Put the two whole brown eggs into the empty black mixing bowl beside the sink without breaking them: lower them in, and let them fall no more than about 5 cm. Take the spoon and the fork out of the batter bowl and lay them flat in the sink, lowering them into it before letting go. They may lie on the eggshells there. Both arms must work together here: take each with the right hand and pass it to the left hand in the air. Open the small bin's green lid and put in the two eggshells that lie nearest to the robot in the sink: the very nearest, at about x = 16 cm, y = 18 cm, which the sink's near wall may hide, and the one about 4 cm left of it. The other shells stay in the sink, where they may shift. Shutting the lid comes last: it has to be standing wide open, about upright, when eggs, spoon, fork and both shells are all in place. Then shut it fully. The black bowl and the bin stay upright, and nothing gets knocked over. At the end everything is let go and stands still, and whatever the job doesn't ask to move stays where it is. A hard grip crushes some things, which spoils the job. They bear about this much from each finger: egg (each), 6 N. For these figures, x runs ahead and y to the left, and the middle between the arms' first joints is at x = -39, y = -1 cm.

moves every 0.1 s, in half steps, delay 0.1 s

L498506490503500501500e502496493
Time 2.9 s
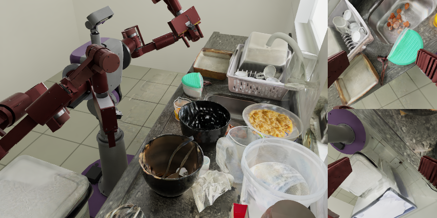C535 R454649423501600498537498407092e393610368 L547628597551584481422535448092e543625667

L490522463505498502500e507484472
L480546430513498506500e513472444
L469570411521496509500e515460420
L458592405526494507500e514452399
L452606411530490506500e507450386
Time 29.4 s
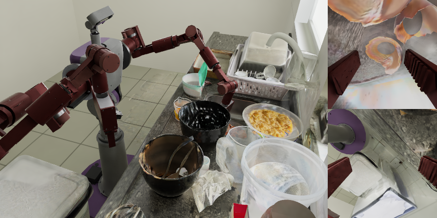C535 R454649423501600498537498407092e393610368 L578741553483598512435498424060e543617602

L503502497
L503502497
hold
L499500498500498500495
L499500498500498500495
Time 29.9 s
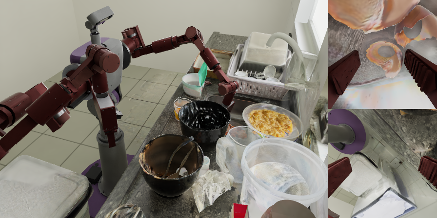C535 R454649423501600498537498407092e393610368 L579741552483598512435498424059e543618601

L500500500500500500493
L500500500500500500493
L500500500500500500493
L500500500500500500493
L500500500500500500493
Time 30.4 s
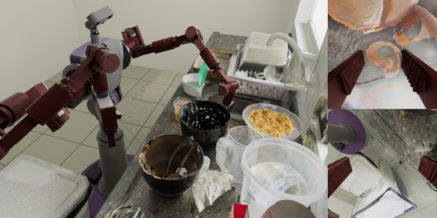C535 R454649423501600498537498407092e393610368 L579741552483598512435498424048e543618601

L500500500500500500493
L500500500500500500495
L500500500500500500495
L500500500500500500507
hold
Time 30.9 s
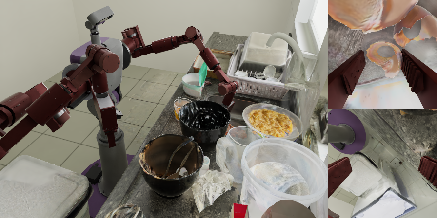C535 R454649423501600498537498407092e393610368 L579741552483598512435498424046e543618601

hold
hold
L500486500
L502472499
L503456497
L503444497
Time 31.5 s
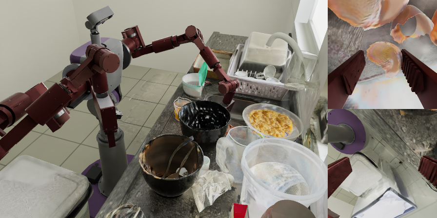C535 R454649423501600498537498407092e393610368 L579739552482598513435498424046e543617601

L493426488
L485412478
L483404472
L481402471
L481402471e485464506
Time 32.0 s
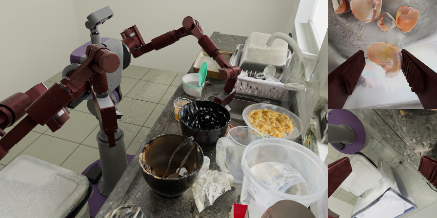C535 R454649423501600498537498407092e393610368 L576716547482598512435498424046e539604603

L481402471e486470507
L478410476499496498500
L477418483499492496500
L471432496498482494500
L467444508497474493500
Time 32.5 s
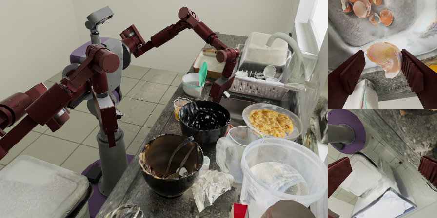C535 R454649423501600498537498407092e393610368 L570692541483598511440499420046e534593605

L465452515497470491500e482450556
L464454518498468490500e480452561
L464456518497468491500
L464454518496468489500
L464454518496468489500
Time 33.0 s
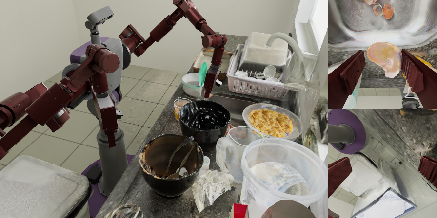C535 R454649423501600498537498407092e393610368 L559680545490599505466501406046e527579618

L465454520498468488500e462456548
L464454524498470490500e466462551
L466456528497474493500
L474450544497482493500
L477448560498488494500
